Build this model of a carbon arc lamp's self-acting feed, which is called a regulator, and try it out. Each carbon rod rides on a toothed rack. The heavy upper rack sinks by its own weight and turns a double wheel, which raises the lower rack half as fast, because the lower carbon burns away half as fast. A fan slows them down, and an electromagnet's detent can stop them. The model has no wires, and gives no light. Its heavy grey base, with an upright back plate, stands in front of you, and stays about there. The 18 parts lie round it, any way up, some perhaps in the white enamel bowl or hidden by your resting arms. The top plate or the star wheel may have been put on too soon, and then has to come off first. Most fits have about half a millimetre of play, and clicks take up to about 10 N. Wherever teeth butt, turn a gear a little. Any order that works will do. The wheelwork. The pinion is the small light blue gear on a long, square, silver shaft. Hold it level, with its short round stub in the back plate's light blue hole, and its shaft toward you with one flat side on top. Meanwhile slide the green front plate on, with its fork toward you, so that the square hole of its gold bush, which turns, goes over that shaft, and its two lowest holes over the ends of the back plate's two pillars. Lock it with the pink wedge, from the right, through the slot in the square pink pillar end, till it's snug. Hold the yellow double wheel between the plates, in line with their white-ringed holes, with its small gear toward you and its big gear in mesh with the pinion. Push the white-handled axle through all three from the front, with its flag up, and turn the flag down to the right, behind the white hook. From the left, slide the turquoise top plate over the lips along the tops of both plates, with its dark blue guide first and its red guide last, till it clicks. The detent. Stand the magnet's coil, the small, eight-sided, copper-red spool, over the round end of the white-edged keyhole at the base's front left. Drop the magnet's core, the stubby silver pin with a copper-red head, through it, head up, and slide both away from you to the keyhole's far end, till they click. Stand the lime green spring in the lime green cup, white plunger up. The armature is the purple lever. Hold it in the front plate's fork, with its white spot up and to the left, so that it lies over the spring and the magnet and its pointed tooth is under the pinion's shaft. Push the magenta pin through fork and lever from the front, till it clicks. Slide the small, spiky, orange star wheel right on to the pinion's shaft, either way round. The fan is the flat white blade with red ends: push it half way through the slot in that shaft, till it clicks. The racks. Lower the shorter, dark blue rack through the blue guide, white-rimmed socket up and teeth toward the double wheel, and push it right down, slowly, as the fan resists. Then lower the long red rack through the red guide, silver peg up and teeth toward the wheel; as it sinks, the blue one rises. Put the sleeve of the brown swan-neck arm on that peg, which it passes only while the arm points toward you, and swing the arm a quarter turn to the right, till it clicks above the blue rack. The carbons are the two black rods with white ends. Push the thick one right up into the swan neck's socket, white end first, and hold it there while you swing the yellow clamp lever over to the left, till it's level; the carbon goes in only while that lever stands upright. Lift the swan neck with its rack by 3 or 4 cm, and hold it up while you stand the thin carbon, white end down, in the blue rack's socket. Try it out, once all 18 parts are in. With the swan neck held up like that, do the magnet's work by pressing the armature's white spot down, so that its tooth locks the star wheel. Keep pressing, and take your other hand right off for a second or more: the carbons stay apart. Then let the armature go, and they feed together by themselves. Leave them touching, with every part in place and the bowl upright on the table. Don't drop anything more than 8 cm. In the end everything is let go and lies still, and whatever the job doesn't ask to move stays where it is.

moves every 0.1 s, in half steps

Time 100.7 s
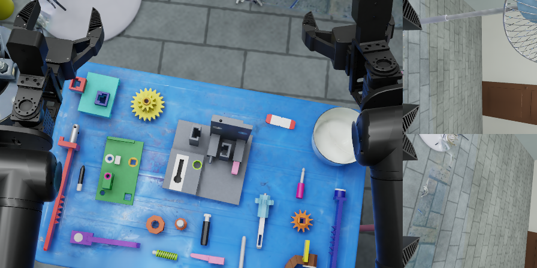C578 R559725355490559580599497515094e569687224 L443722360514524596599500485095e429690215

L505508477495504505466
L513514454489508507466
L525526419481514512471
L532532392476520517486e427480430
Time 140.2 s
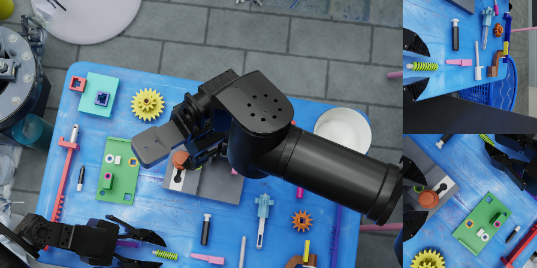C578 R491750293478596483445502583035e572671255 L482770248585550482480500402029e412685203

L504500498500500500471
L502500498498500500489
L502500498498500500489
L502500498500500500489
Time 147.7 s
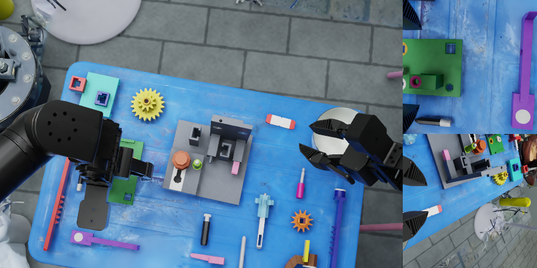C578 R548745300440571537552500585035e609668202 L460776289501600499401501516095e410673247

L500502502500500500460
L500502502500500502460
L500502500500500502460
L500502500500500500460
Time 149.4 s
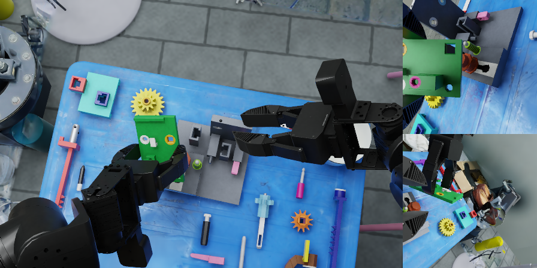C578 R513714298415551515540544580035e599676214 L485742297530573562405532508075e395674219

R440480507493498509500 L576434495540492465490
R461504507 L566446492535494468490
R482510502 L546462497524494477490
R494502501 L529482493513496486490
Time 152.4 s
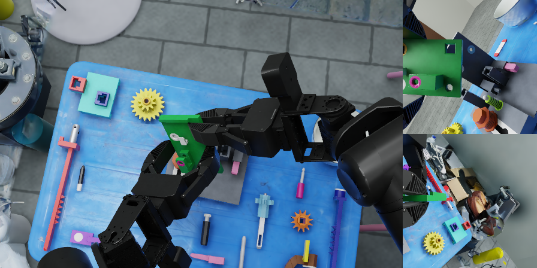C578 R496720300413548512537548579008e588682221 L498731297539548579414549513075e401679209

hold
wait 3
L500500498500502500514
L500500498500500500514
L500500498500500500512
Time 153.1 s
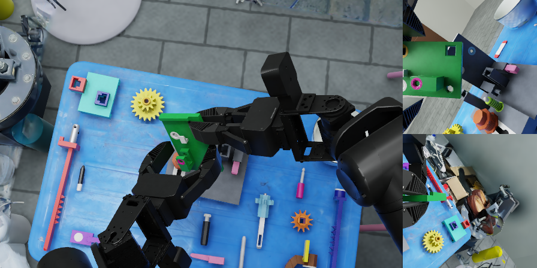C578 R496720300413549512538547580008e587682221 L498730297540547579414549514082e401679209

L498504500500500500506
L496504500
L496504500
L496504500
hold
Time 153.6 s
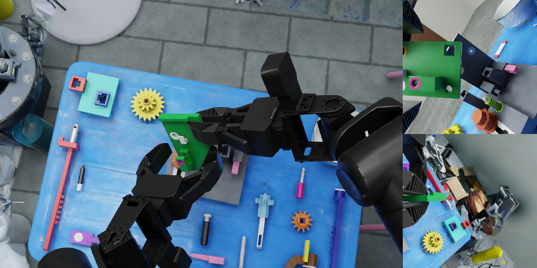C578 R496720300413548512538547580008e587682221 L498731297540547579414549514088e400678208

L490492483
L484480468
L476472450486500485500
L469468443473500473500
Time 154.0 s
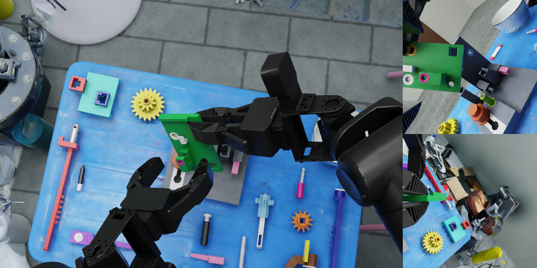C578 R496720300413548512537548580008e588681220 L494728289543551575417556509088e394674206

R506502483513498505493 L467474462459498462460
R512504468527494507493 L473482477448496454460
R527518438543492509493 L471482489446494454460
R520514449533494506493 L484486498471498475470
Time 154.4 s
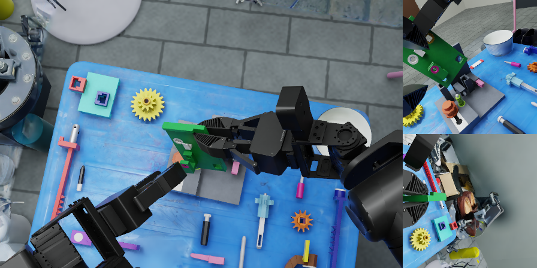C578 R498719294410539519532529590008e593680209 L488725283557559556438576483047e382662207

R523522437533494506493 L484486498471498477484
R516504462531494506493 L493492493476498481492
R525526441533496506493 L480488502470496481500
R520508461533498506493 L493492493472496483500
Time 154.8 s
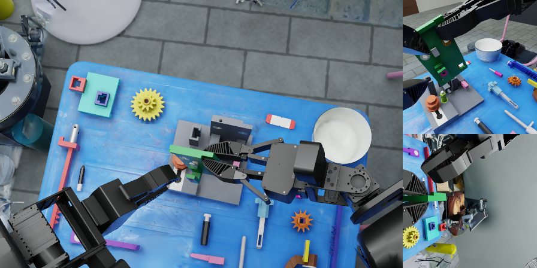C578 R501719285407528524527506596008e596677198 L486724281566562543451579463035e378656210

R527526440535498504493 L476490505468496484500
R521510459533498504493 L489496493472498485500
R526524443537500504493 L475494507468494486500
R518510462533500504493 L491494493472496487500
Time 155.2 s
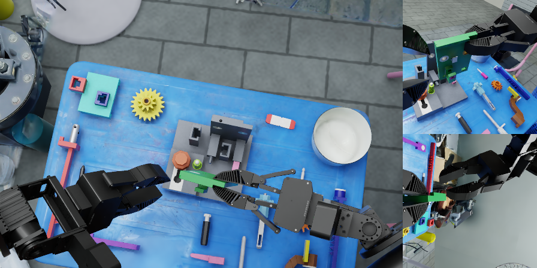C578 R505721276406517529526480595008e596677191 L484723279572562530461572443035e376652212

R524524445535500506493 L476494503466496488500
R518508462533500504493 L489496493470498487500
R489520475527502503493 L483500508471494491500
R461508492541504505493 L493500489450494486500
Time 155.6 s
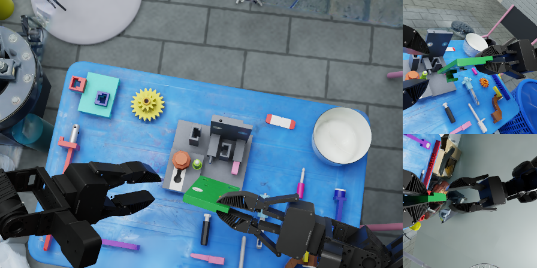C578 R505723268405506532526457586008e591679190 L481723276577562514469556423035e376652214

R456510505527504505493 L506512503469496490500
R468508522506504501493 L526522513492498497500
R484500516 L523514503
R494500503 L508502503
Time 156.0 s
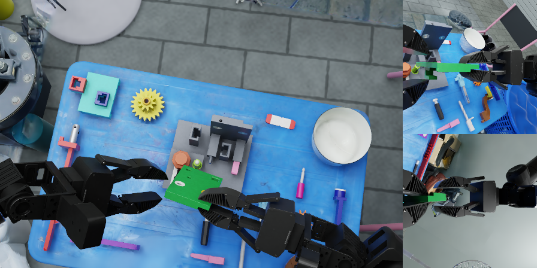C578 R499724271406502534528451582008e584683192 L484726277579560510472550418035e379658215

hold
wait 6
L512512503500502498500
L525522505498502496500
L519516504
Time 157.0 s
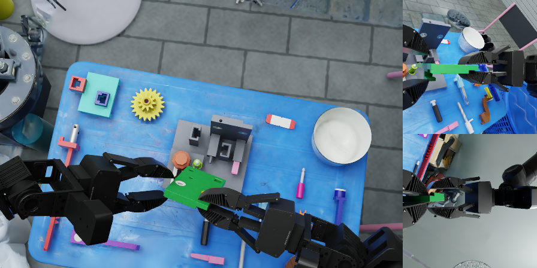C578 R499724270406502534528451582008e584683192 L487728278580559509472549418035e382661216

L515512504
L517512504
L518512502
L512510503500500498500
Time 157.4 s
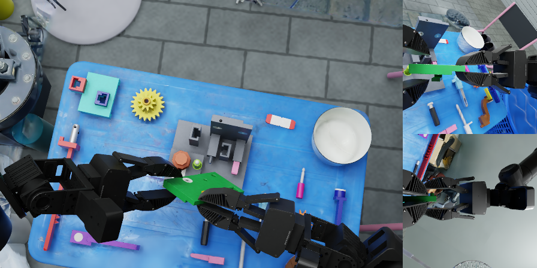C578 R499724270406502534528451582008e584683192 L490731278580559508472549418035e385664217

L506506501
L506506501
L510506503
L514508500
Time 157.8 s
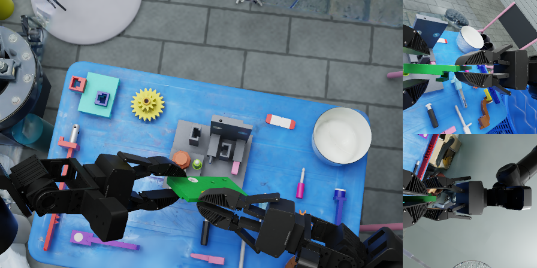C578 R499724270406502534528451582008e584683192 L492732279581559508472550418035e386666217

L510506501
L504504502500500500465
L502502502500500500465
L500502500500500500476
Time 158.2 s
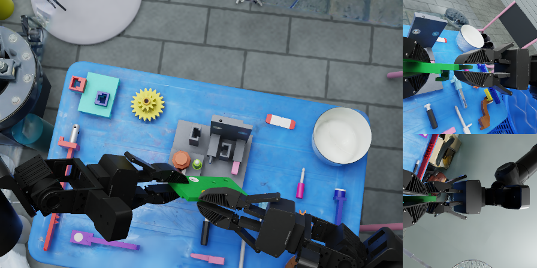C578 R499724271406502534529451582008e584683192 L493733279580559508472549418012e387667217

L502500502500500498489
L502498502500500498489
L500498502500500500489
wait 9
R500500500500498500514
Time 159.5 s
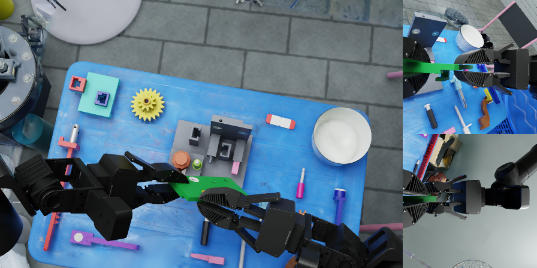C578 R499724271406502534529451582009e584683192 L493733279581559508472549417012e387667218

R500500500500498500514
R500500500500500500511
R505502505500502500505
R505500505
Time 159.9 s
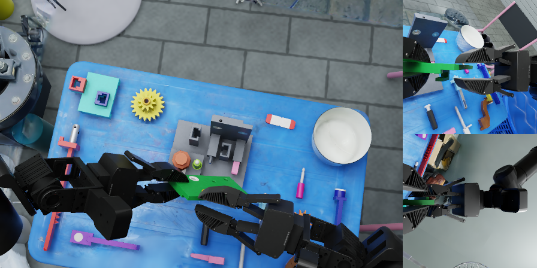C578 R498724270406502533528451583020e584683192 L493733279581559508472549418012e387667218

R505500505
R503500506
R502500504
R513514507
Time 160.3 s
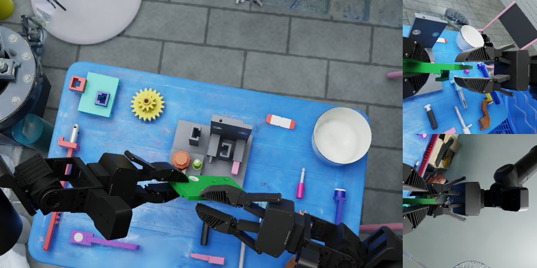C578 R499724270406502533528451582021e584683193 L493733279581559508472549418012e387667218

R521526510
R524534513
R519530512
R515524508500502500500
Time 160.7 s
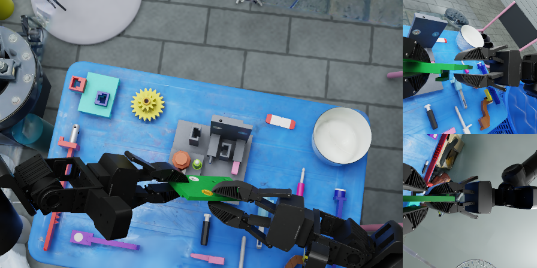C578 R504730273406502534529450582021e584684199 L493733279581559508472549418012e387667218

R511520505
R508516503
R505510505
R502508502
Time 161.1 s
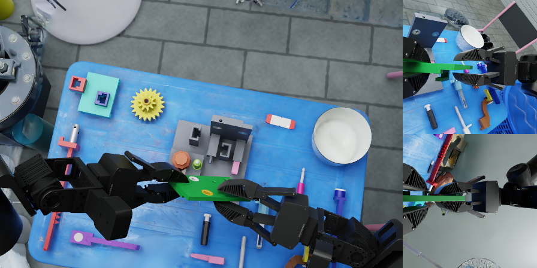C578 R506733274406502535529450582021e583685202 L493733279581559508472549418012e387667218

R504508502
R506512503
R504512504
R500508502
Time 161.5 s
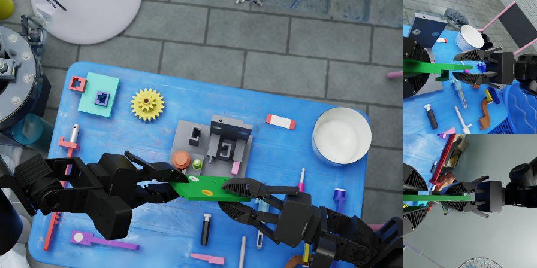C578 R508735275406502535529450582021e582685205 L493733279581559508472549418012e387667218

R498502498498500502479
R496498498498500502479
R496500496500500502487
R496498498500500500493
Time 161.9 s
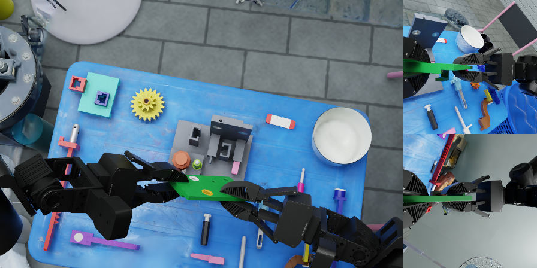C578 R508735275406502535530451582008e582685206 L493733279581559508472550418012e387667218

R496498498500498500493
R498498498500498500493
hold
hold
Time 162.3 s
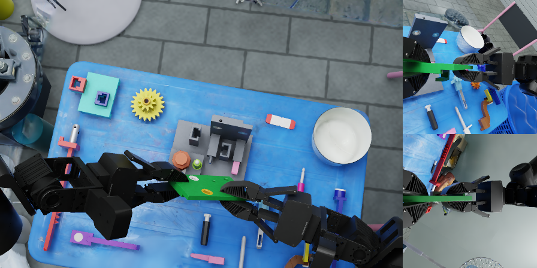C578 R508735275406502535529451582008e582685205 L493733279581559508472550418012e387667218

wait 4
L502500498500500500521
L502500498500500500521
L500500500500500500517
L498500502500500500507
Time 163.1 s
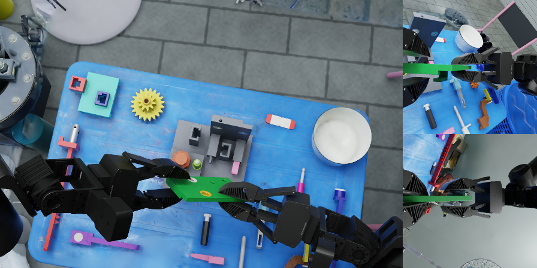C578 R508735274406502534529451582008e582685205 L493733278581558508472549418030e387667218

hold
hold
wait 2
R498494500496498504493 L496494500493502495500
R496488498491496507493 L494486499487504491500
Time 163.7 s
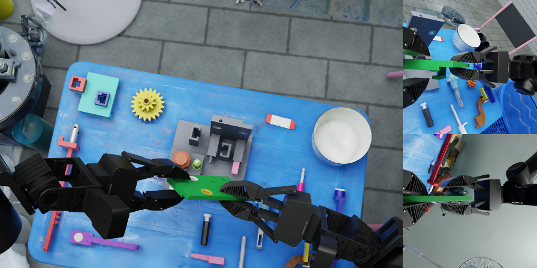C578 R508734275406500534530454583008e582685206 L493732278582556504472547416031e388667218

R489484493485492508493 L490484501481504488500
R487482489483490510493 L492482499474504483500
R480478486481488512493 L490482499472502481500
R479476488479486512493 L490482497469502479500
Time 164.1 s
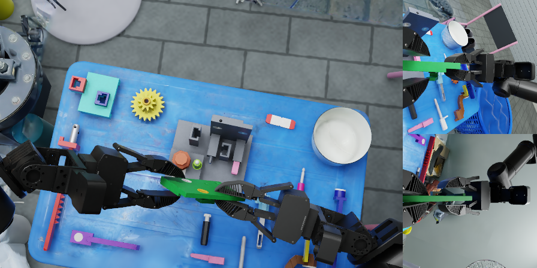C578 R505729274404496528528468591008e584685206 L491727277589544492475533409031e390669221

R481472490479486512493 L491484495467502478500
R481472490478486515493 L492486497467500476500
R481474492478486515493 L491488495469496475500
R481476494479486512493 L491490495469496475500
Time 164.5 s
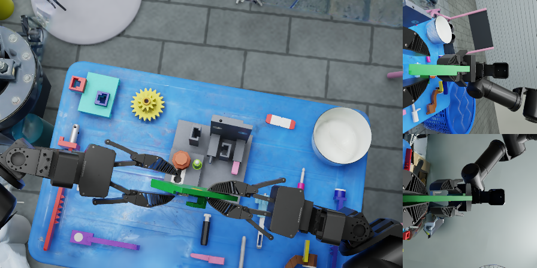C578 R502724273403489520522486597008e586684207 L490723276596524484480515403031e394672222

R483478496481488512493 L493494493471496477500
R485478496483490512493 L495496495475494479500
R487484495485492510493 L495498493480494482500
R490488497489492507493 L497500492482494486500
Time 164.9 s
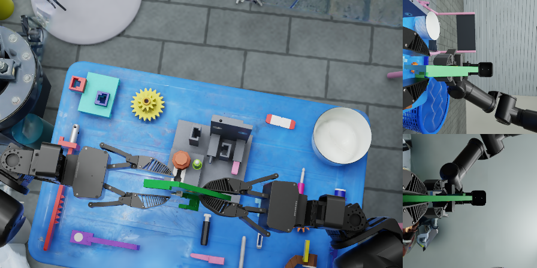C578 R499720273403483516516500599008e586684207 L489721275599506485485501401031e398676221

R494494499494494503493 L497502494491496493500
L500504496
hold
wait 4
L504500500
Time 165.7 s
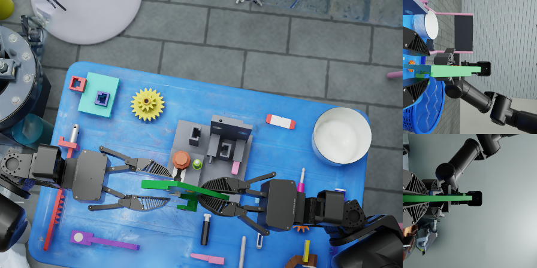C578 R499719273403483515515501599008e587683208 L489721275599504486486499401031e399677220

L506498499
L506498497500500500469
L504498498500500500469
L502500498500500500479
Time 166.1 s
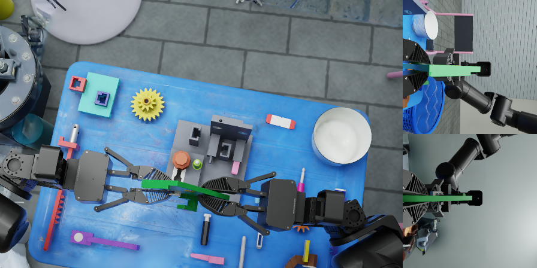C578 R499719273403483515515501599008e587683208 L489721275599504486486499401008e399677220

L500500500500500500493
L500500500500502500493
L500500500500502500493
hold
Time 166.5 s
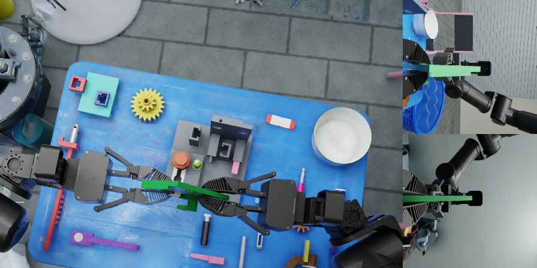C578 R499719273403483515515501599008e587683208 L489721274599504486486499401008e399677220

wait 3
R500500498500500500514
R500500498500500500514
R500500498500500500511
R502502500500500500505
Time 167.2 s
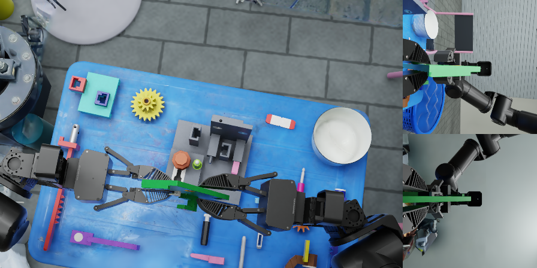C578 R499719273403483514514501599020e587683208 L489721275599504486486499401008e399677220

hold
hold
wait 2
R518504498
R538506496
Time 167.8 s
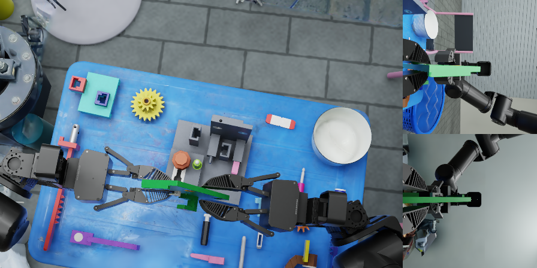C578 R501719272403482514514501599021e589682207 L489721275599504486486499401008e399677220

R560520493489504489500
R570532492477508478500
R553534492462512466540 L498510500503498510493
R530534495453516459540 L496520500504498520493
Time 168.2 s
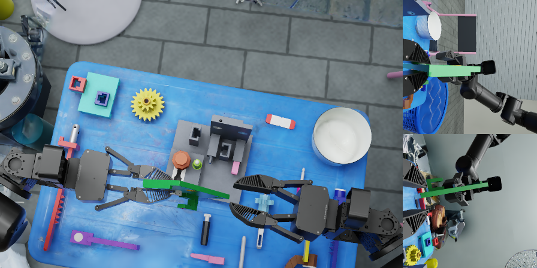C578 R513727272403506524525519595040e603673203 L489723275599509487487499401008e397675220

R517526488453518459532 L490534501508500535493
R515526488453522461515 L488546503512502547493
R515526488453524461505 L486546504512504549493
R515526492455526461500 L490544503512506551493
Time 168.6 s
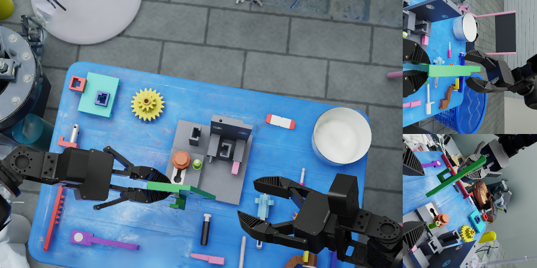C578 R518736271417545533552540576063e617659202 L486734276589543487486501401008e390669221

R515524494457530463500 L492540503509510545493
R516524498459534462500 L495532505507510539493
R516524500463536462500 L494524503503508528493
R514524502465536462500 L498512500502506518493
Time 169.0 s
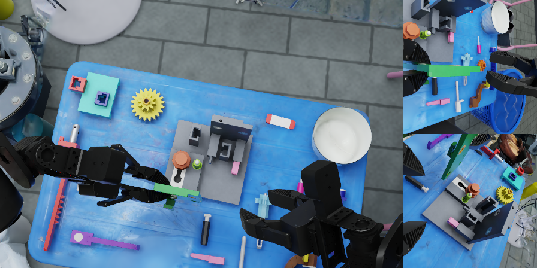C578 R523744269445578532581539544063e616660204 L484741276574565484480500402008e388666225

R515526504467540462500 L498506502501502510493
R517526508469542461500e426580501 L504498500
R519530506471546461500e413580498
R521532508475548461500
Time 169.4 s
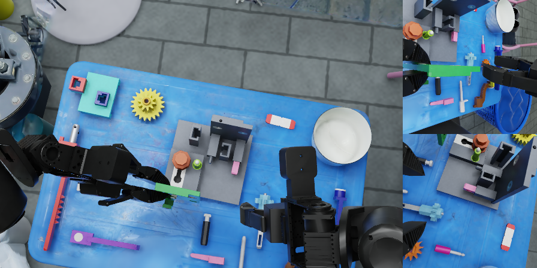C578 R528751269482596524598516507063e602674205 L485742276572567484479500402008e388666226

R515546504480540466500
R509560505485534472500
R507556507492518485500
R501546508498504496500
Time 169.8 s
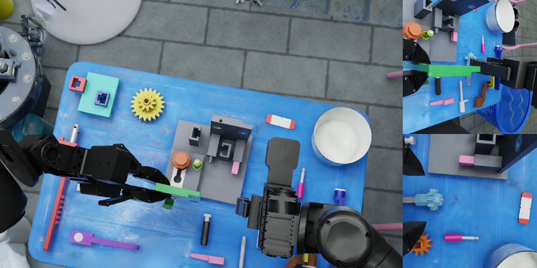C578 R530761270502599516599500487063e589682207 L485742276572567484479500402008e388666226

R505524507
R498506502
hold
hold
hold
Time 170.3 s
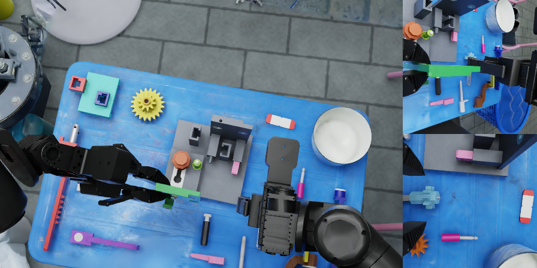C578 R531763271503599516599499487063e588683207 L485742276572567484479500402008e388666226

hold
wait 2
R498514502
R498528504
R500522502
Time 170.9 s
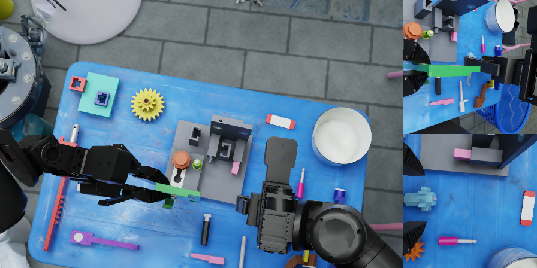C578 R530766271502599516599500487063e588683208 L485742276572567484479500402008e388666226

R502518502
R500518502
R502518500
R500514502
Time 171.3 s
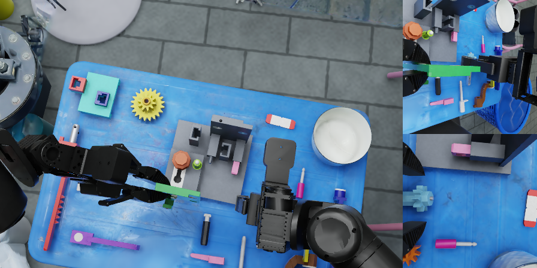C578 R531770272503599516599500487063e587683209 L485742276572567484479500402008e388666226

R500512502
R500512502
R500514502
R500510502
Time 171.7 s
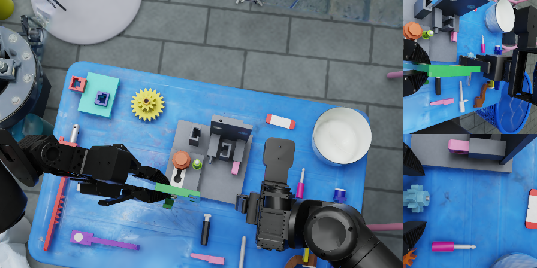C578 R531772272503599516599500487063e586684209 L485742276572567484479500402008e388666226

R500504500498500500460
R500502500498500500460
R500502500500500500460
R502500500500500500465
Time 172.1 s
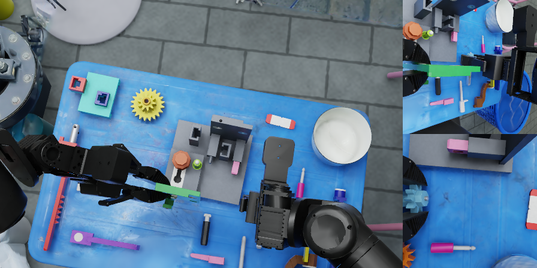C578 R530773273502599516599500487035e586684210 L485742276572567484479500402008e388666226

R502500498500500500466
R502500498500500500466
R502478500500500500466
R502456500
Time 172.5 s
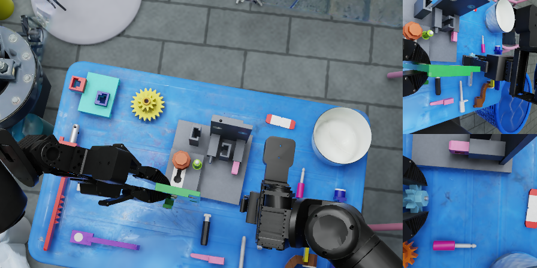C578 R531770272503599516599499487035e587683209 L485742276572567484479500402008e388666226

R488440519502500520490
R478434535505502540490
R482436554506504550490
R474444555504502556490
